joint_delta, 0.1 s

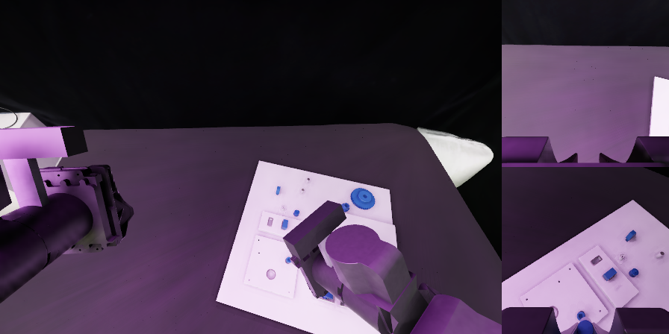R joints 36 77 45 -14 1 1, 276 -54 90, 57 39 -72, 57 -82 0, 13. L joints -1 72 72 -42 -1 0, 335 248 232, 74 0 -67, 0 -100 0, 25. Camera 208 49 547, 54 -3 -84, -5 -100 0

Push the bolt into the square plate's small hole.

R552554552458498498487 L500500500500500500499
